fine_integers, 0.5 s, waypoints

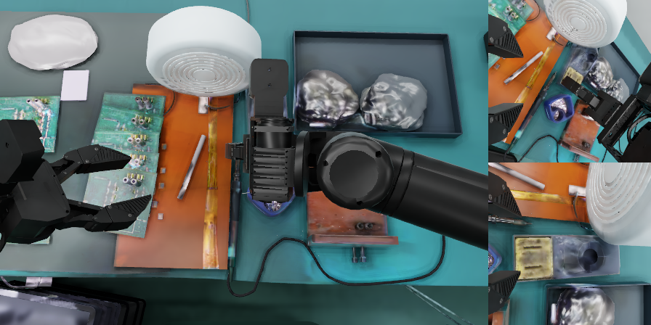R 499 -35 74, 34 5 -94, 2 -100 -5, 70. L 406 153 203, 34 -57 -75, -86 -51 0, 60. Camera 273 -3 753, 28 0 -96, 1 -100 1
49881,-3498,7408,-30432,-242,-5424,6959,40625,15325,20261,23026,-13015,8741,6018

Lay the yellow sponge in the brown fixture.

53499,-4742,5778,-30946,-770,-4365,7337,40620,15337,20263,23026,-13017,8738,5995
